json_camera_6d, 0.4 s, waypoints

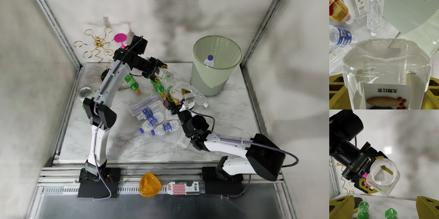R 50 -76 796, -32 -91 25, 93 -25 27, 62. L -6 -178 891, 73 19 65, 49 -81 -31, 45. Camera 965, 1 -50 -87
{"right": {"position": [0.050, -0.076, 0.796], "rotation": [0.186, -0.319, -0.929, 0.928, -0.254, 0.274], "gripper": 0.062}, "left": {"position": [-0.006, -0.178, 0.891], "rotation": [-0.471, -0.549, 0.691, 0.488, -0.814, -0.314], "gripper": 0.045}}

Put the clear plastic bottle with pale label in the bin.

{"right": {"position": [0.032, -0.124, 0.801], "rotation": [0.186, -0.322, -0.928, 0.925, -0.260, 0.276], "gripper": 0.062}, "left": {"position": [-0.006, -0.178, 0.891], "rotation": [-0.471, -0.549, 0.691, 0.488, -0.814, -0.314], "gripper": 0.033}}
